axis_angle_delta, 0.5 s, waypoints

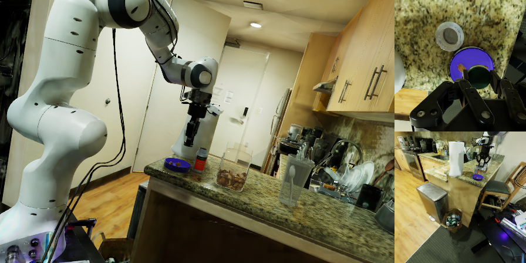R 540 93 122, 0 0 -100, -82 -58 0, 39. Camera -205 -668 351, 70 69 -16, 71 -66 26

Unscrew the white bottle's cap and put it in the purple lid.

position: 0.0 -0.1 -7.4; rotation: 0.05 0.05 -1.00 3.0; gripper: 0.0
